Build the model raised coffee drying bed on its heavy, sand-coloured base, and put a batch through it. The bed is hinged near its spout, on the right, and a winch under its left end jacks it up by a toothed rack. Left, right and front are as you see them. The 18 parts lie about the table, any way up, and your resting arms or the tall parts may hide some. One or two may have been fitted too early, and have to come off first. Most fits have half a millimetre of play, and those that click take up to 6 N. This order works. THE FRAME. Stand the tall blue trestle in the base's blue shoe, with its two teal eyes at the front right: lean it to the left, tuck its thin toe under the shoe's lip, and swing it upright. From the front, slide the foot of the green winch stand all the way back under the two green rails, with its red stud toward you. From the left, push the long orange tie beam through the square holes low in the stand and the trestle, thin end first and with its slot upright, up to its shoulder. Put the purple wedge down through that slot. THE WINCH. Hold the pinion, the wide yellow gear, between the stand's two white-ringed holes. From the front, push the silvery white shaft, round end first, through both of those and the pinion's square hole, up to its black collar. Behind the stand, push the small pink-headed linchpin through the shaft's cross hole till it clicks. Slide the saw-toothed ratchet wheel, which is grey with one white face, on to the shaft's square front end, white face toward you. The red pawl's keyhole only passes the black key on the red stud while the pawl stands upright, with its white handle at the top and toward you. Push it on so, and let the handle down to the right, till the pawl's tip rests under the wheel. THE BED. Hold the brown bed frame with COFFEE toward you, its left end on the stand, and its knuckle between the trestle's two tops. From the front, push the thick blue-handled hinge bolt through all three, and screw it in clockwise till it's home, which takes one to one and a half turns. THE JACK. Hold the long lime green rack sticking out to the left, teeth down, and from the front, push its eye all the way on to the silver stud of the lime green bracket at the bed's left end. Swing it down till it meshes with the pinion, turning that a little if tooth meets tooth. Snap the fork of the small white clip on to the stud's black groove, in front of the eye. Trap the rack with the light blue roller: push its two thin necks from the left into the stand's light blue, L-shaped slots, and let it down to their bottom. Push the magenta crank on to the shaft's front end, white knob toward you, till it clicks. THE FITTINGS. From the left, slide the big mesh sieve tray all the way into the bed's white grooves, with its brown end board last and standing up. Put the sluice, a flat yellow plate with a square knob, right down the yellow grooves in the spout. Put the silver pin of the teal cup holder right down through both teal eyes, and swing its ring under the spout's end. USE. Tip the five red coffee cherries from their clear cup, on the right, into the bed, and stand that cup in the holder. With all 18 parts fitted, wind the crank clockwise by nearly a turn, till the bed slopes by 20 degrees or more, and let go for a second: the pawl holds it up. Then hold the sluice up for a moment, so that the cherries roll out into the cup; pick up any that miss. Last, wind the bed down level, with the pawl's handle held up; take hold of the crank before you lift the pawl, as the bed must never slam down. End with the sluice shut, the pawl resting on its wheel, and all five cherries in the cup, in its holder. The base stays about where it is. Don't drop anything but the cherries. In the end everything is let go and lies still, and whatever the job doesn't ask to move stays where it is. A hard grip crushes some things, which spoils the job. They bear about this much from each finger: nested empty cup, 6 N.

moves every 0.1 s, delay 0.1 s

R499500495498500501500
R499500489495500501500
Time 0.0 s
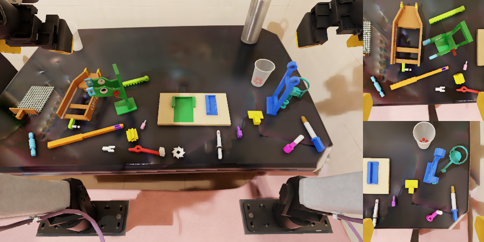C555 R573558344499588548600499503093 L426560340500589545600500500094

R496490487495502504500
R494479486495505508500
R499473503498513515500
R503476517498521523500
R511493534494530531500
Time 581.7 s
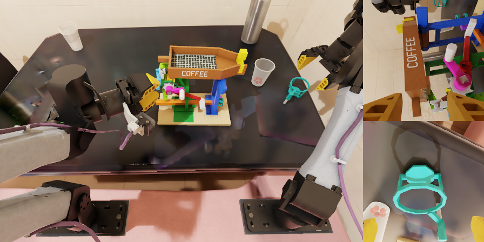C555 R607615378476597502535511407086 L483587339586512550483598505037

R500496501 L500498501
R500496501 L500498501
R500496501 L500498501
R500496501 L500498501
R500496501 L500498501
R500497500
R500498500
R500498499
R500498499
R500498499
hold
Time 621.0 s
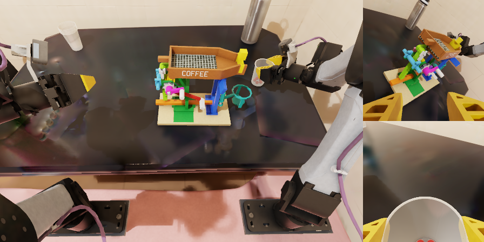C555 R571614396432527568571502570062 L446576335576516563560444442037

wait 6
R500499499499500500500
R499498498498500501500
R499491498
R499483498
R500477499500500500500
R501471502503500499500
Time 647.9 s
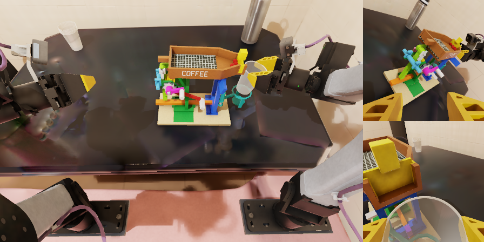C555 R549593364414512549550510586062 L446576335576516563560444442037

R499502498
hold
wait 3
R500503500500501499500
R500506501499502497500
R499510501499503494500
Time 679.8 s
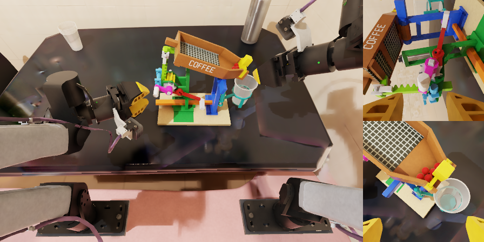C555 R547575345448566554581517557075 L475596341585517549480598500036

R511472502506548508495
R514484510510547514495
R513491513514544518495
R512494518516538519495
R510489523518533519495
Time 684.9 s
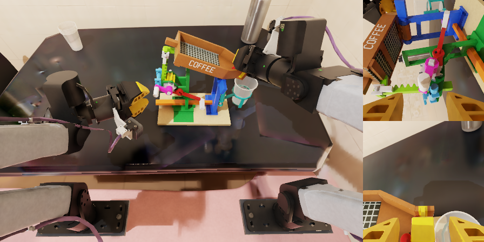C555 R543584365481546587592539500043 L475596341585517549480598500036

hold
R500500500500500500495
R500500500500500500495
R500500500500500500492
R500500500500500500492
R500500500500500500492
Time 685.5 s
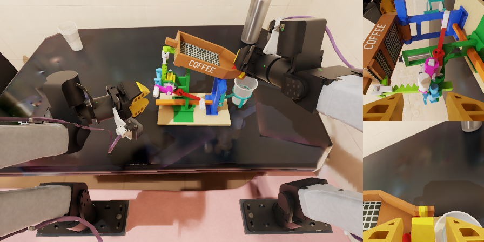C555 R543584365481546587592539500033 L475596341585517549480598500036

R500500500500500500492
R500500500500500500492
R500500500500500500492
R500500500500500500492
R500500500500500500492
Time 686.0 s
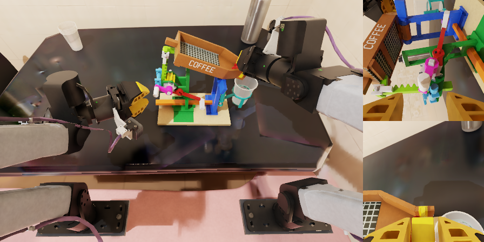C555 R543584365481546587592539500019 L475596341585517549480598500036

R500500500500500500492
R500500500500500500492
R500500500500500500495
R500500500500500500506
hold
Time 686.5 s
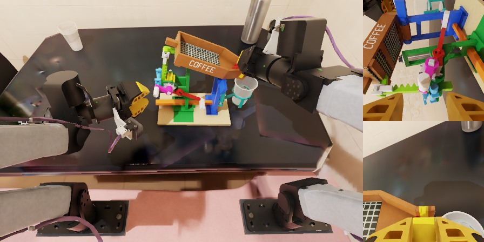C555 R543584365481546587592539500018 L475596341585517549480598500036

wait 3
R500500499
R501500498498500500500
R502498498
R503495498
R503493498
R503493497
R503496497
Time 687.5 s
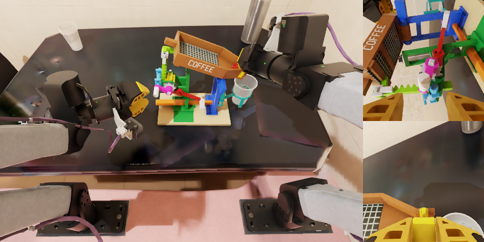C555 R543582365481546587592539500018 L475596341585517549480598500036

R503495497500499500500
R502492498
R502492498
R502492498
R501493498
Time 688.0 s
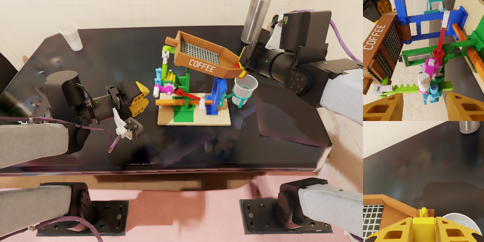C555 R544581365482547586592538499018 L475596341585517549480598500036

R501493498
R500493498
R500493498
R500494498
R500495498
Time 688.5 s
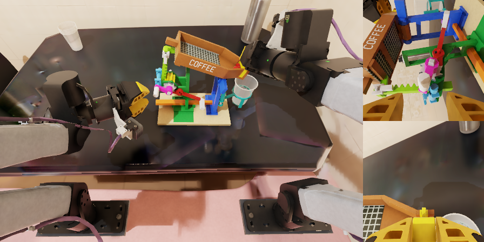C555 R544580365481547586592538499018 L475596341585517549480598500036

R500497498
hold
R498503499
R498505499
R499505499
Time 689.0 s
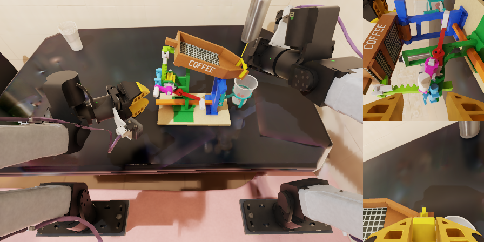C555 R545578365481545587592538500018 L475596341585517549480598500036

R499505499
R499505499
R499504499
R499504499
R499504499
R499504499
R499504499
R499504499
R500504500
R500504500
R500504500
R500504500
R500504500
R500503501500501501500
R499503501
R498505501501501501500
R498507501
R497508501
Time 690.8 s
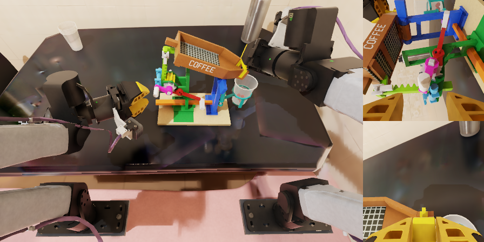C555 R545580365481546587592538500018 L475596341585517549480598500036

R496506502
R496507502502501500500
R496510501
R497509500500501500500
R498507500
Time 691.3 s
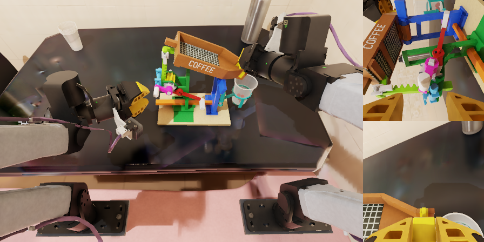C555 R543582365480545587592538501018 L475596341585517549480598500036

R499505500
R499505500
R499505500
R499505500
R499505500
R499503500
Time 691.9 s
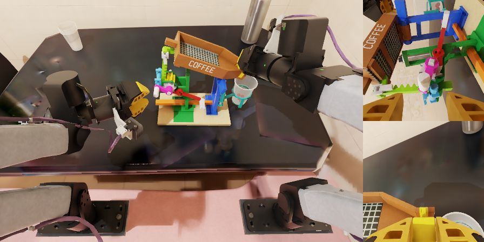C555 R543583365480545587592539501018 L475596341585517549480598500036

hold
hold
hold
hold
R501499500500500500525
R501499500500500500525
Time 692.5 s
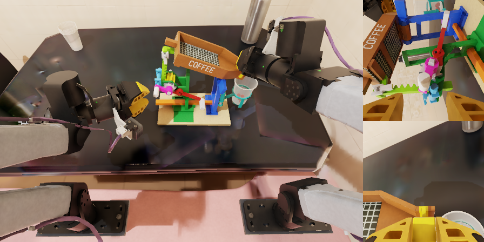C555 R543584365481545587592539500027 L475596341585517549480598500036

R501499500500500500515
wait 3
R502500496499500500500
R503502492497500499500
R504499483496500499500
R505495474496500499500
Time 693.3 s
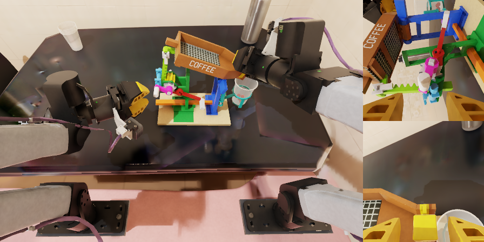C555 R543585364481548586592538499041 L475596341585517549480598500036

R506485474500500500500
R505481477503500501500
R503490485
R502498490
R501503494
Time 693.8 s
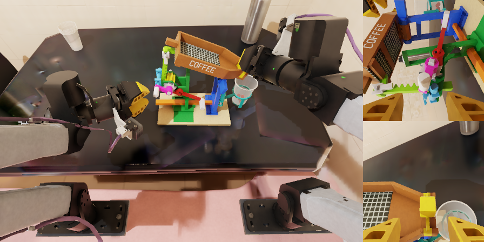C555 R544578357480544588592539501041 L475596341585517549480598500036

R501503495
R501502496
R501501496
R501500497
R501499497
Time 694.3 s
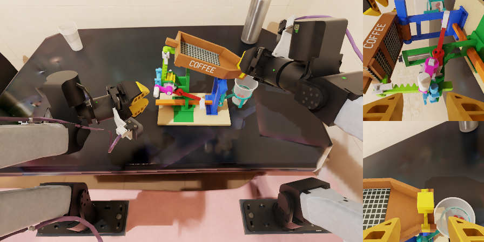C555 R544579356481545587592539500041 L475596341585517549480598500036

R500499499
hold
hold
hold
R501503496498500499500
R502505492496500499500
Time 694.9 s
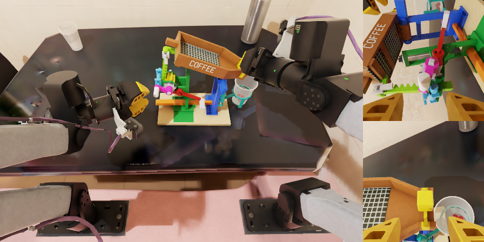C555 R545579356481546587592539500041 L475596341585517549480598500036

R507497489496508504500
R512487487498515508500
R509482487501525518495
R504479488503533525495
R491481486507537535492
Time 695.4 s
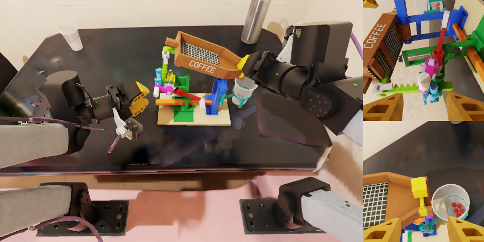C555 R544578350486547587585550486038 L475596341585517549480598500036

R485485484509541541493
R481488481512537543495
R482492481513534542500
R485496484514530540500
R484495488516527539500
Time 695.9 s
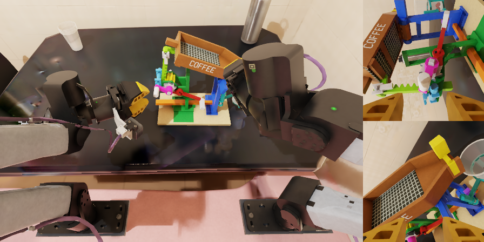C555 R528577340492537593547583471031 L475596341585517549480598500036

R484499491516523537500
R483504493516519534500
R485511494514515529500
R485515495512512526500
R488518498511510522500
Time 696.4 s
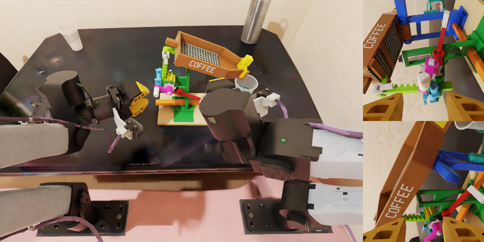C555 R518585335495524597513596477031 L475596341585517549480598500036

R490519500510508520500
R497524502509507517500
R501528503508506516500
R506529504506506512500
R508528504505505509500
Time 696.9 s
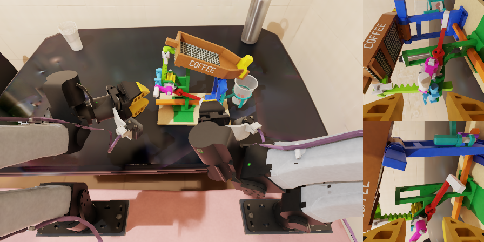C555 R516602334495519598501598481031 L475596341585517549480598500036

R505520508505504507500
R502516512504503505500
R495511521503503503500
R489508526502502500500
R487505526
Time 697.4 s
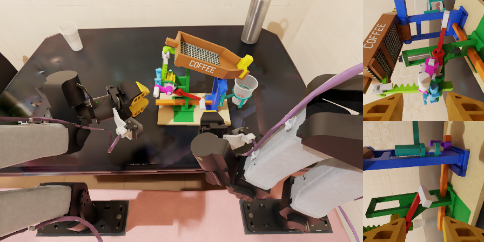C555 R518613338499519598499598481031 L475596341585517549480598500036

R486501523502501500500
R490499515
R493498509
R495498505
R496499505
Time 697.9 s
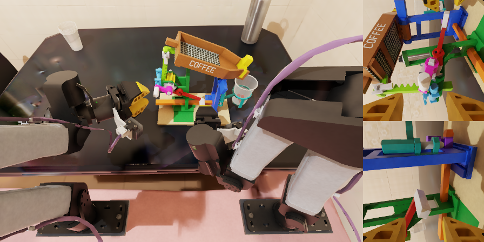C555 R515614343500518598498598482031 L475596341585517549480598500036

R496499505
R496499505
R497500503
R499500502
hold
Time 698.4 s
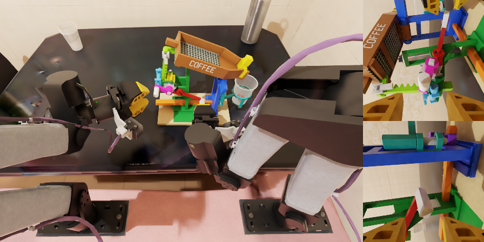C555 R514614344500518598499598482031 L475596341585517549480598500036

hold
hold
hold
hold
R499500501501499500500 L501499503501499499500
R497499503 L502497506502497499500
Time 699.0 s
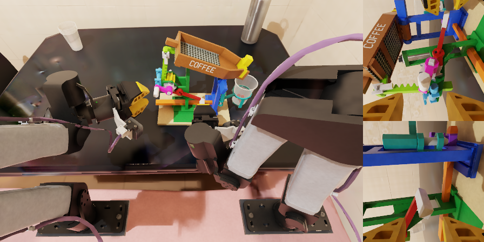C555 R514614344500517598499598483031 L475595341585517549480598501036

R498500507 L506498507501497499500
R498499510 L509498508501497499500
R499501511 L513500509
R499502511 L513501511500497499500
R499503510 L512501510500498499500
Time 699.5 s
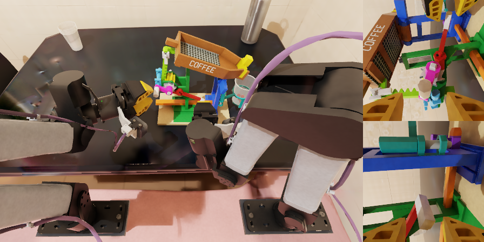C555 R515615348501517599500599483031 L479597342586516549481598500036

R500502509500499501500 L511500508500498499500
R499501506 L507497507
R498500502 L504495506
R497500500 L502495506
R498500500 L501496505
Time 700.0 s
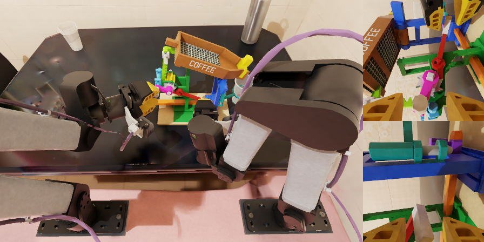C555 R515615351501517599499599483031 L481598343586516548482598499036

L501497505
L501497505
L501497504
L501498502
hold
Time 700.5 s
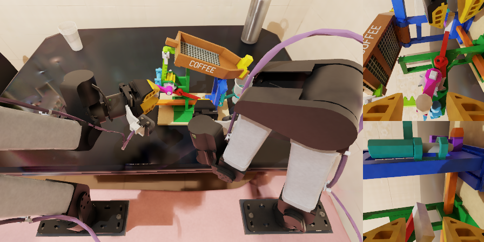C555 R515615351500517599499599483031 L482597344585516550482598500036

hold
hold
hold
hold
L500500499500501500464
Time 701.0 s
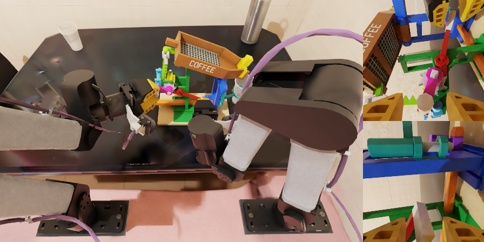C555 R515615351500517599499599483031 L482597344585516550482598500036

L500500499500501500464
L500500499500501500486
L500500499500501500488
L500500499500501500488
L500500499500501500488
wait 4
L501501499499501500490
L502502499498501501490
L503500499
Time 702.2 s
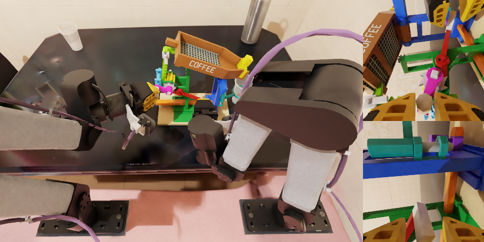C555 R515615351500517599499599483031 L482597345585516550482598499013

L504499499
L504497499
L505495498500500500490
L504496498
L503498498
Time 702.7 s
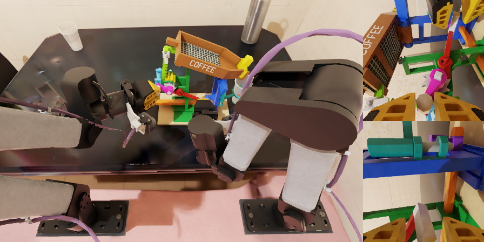C555 R515615351500517599499599483031 L483595345586516549482598499013

L502498498
L502499499
L502499499
L502499499
hold
hold
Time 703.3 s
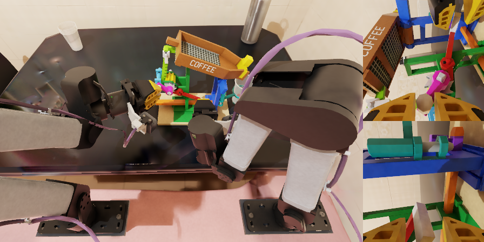C555 R515615351500517599499599483031 L484595344586516549482598500013

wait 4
R501501499499500499500
R502501499498500497500
R502498500498500497500
R503495500498500497500
R503492500
